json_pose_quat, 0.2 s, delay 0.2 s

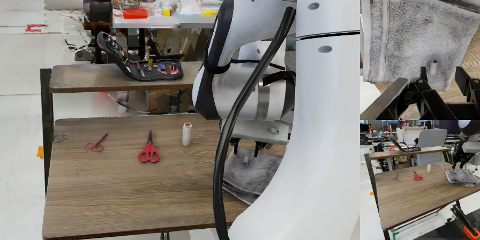R 582 -63 76, 23 -8 -97, 28 96 -1, 44. Camera -254 204 704, 83 -10 -54, -9 -99 5
{"arm": {"position": [0.582, -0.063, 0.076], "rotation": [0.122, 0.140, 0.982, -0.023], "gripper": 0.044}}

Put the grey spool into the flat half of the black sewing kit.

{"arm": {"position": [0.598, -0.072, 0.055], "rotation": [0.145, 0.153, 0.977, -0.024]}}
